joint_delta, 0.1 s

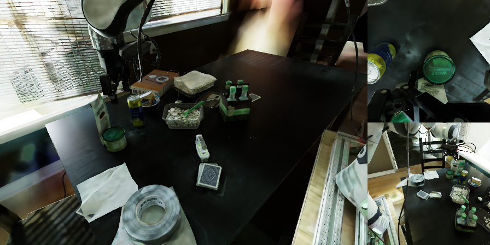R joints 6 42 12 -78 -9 120 -8, 716 192 229, 2 2 -100, -48 88 0, 88. Camera 186 498 531, 52 -62 -59, -78 -62 -4

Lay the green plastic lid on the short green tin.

R492484508479500500499501
